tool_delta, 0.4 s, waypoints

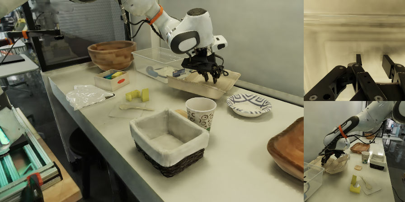R 257 367 920, 29 90 32, -73 -1 68, 40. Camera 403, -3 45 89, 100 6 0

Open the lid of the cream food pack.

R496499391501504501542
